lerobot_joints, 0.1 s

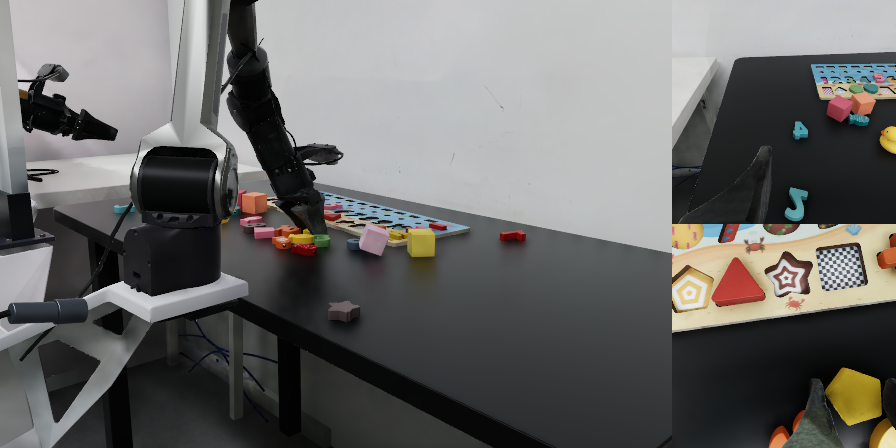R joints 41 114 -62 -44 35 90, 349 -106 16, 40 -13 -91, -26 -96 2, 41. L joints -6 -1 2 -3 20 2, 175 275 163, 94 -12 -33, -14 -99 -2, 100. Camera -338 -869 261, 68 70 -23, 72 -70 0
{"right_j1.pos": 40.8, "right_j2.pos": 114.3, "right_j3.pos": -61.9, "right_j4.pos": -44.0, "right_j5.pos": 34.8, "right_j6.pos": 90.3, "right_grip.pos": 41, "left_j1.pos": -6.2, "left_j2.pos": -0.5, "left_j3.pos": 2.0, "left_j4.pos": -3.0, "left_j5.pos": 20.2, "left_j6.pos": 2.2, "left_grip.pos": 100}

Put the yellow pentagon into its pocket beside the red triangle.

{"right_j1.pos": 41.0, "right_j2.pos": 114.4, "right_j3.pos": -62.0, "right_j4.pos": -44.6, "right_j5.pos": 34.7, "right_j6.pos": 91.1, "right_grip.pos": 36, "left_j1.pos": -6.2, "left_j2.pos": -0.5, "left_j3.pos": 2.0, "left_j4.pos": -3.0, "left_j5.pos": 20.2, "left_j6.pos": 2.2, "left_grip.pos": 100}
